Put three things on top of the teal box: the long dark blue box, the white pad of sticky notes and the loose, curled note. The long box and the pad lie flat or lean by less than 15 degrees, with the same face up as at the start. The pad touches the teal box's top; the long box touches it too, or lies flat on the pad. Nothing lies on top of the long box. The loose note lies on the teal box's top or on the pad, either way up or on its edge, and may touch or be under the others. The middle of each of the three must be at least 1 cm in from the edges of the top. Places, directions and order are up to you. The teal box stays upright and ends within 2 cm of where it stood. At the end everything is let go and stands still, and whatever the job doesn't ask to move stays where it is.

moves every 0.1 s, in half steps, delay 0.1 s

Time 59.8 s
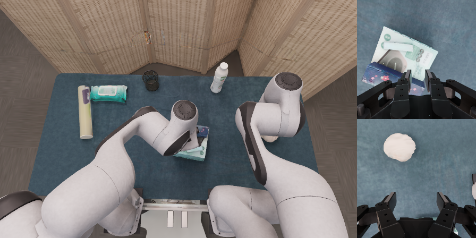C569 R587704322513599498481501402065e556617208 L505722310501600501403501475023e431610229

hold
hold
hold
hold
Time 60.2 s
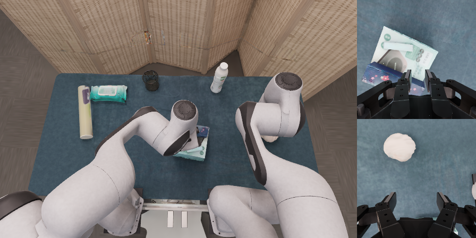C569 R587704322513599498481501402065e556617208 L505722310501600501403501474023e431610229

hold
hold
hold
hold
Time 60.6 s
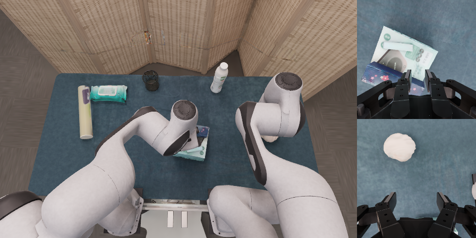C569 R587704322513599498481501402065e556617208 L505722310501600501403501474023e431610229

done
